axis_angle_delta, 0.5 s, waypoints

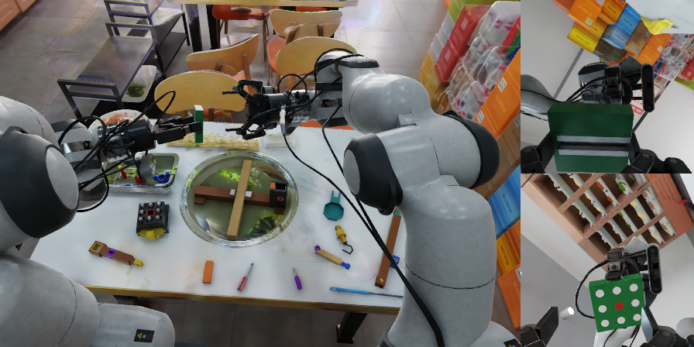R 541 145 377, -35 92 15, -62 -11 -78, 89. L 491 198 383, 37 -93 4, 82 30 -49, 78. Camera -120 -2 952, 63 5 -78, 8 -100 0

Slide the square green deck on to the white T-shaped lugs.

right position: 0.0 -0.1 0.1; rotation: 0.25 -0.89 0.37 0.3
left position: 2.3 -0.2 0.4; rotation: -0.30 0.64 0.71 8.8; gripper: 3.9
